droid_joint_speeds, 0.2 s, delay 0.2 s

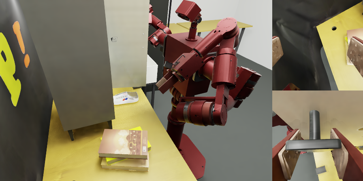R joints 56 17 3 -114 146 93 -12, 172 -333 559, 17 61 -77, 97 -26 1, 30. L joints -21 68 -56 -117 -80 139 -47, 386 379 590, 76 0 -65, -33 -86 -38, 74. Camera 641 813 912, -29 -77 -56, -94 35 0

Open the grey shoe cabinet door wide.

[-0.17, -0.12, -0.01, 0.35, 0.05, 0.42, -0.66, 1.00, 0.00, 0.00, 0.00, 0.00, 0.00, 0.00, 0.00, 0.00]
